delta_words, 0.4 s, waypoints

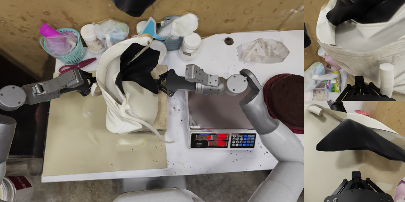R 8 596 261, -97 19 14, 10 -22 97, 0. L -190 612 280, 71 53 46, 33 33 -88, 0. Camera 975, 0 95 31, 100 0 0

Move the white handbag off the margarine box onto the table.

R left 31 up 5 near 28 ccw 2 tipleft 1 L left 5 up 7 near 26 cw 3
